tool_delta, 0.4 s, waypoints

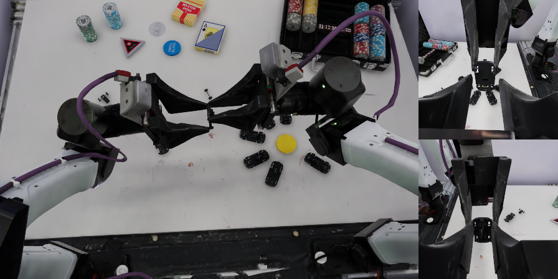R 11 540 274, -99 -9 -7, -7 -1 100, 28. L -16 561 271, 98 -16 8, 9 1 -100, 39. Camera 803, 0 93 37, 100 0 0

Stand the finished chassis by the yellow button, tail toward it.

R444485414465465526472 L500506458505488497499
